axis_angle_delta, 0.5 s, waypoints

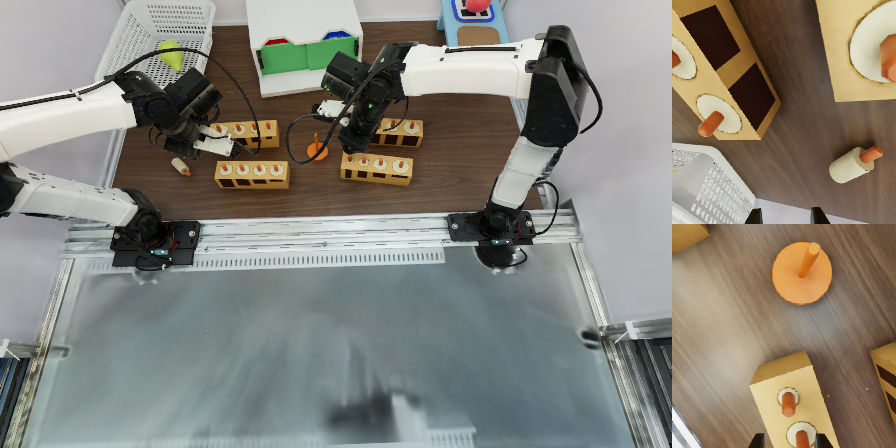R 174 -70 110, 11 21 -97, 88 -47 -1, 23. L 203 295 109, 44 16 -88, -87 34 -36, 23. Camera -291 -23 746, 39 -1 -92, -3 -100 0

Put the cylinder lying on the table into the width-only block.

right position: 0.0 0.1 0.0; rotation: 0.85 -0.53 0.07 0.2; gripper: 2.4
left position: -2.6 3.7 -2.8; rotation: 0.50 0.51 -0.70 22.4; gripper: 2.4
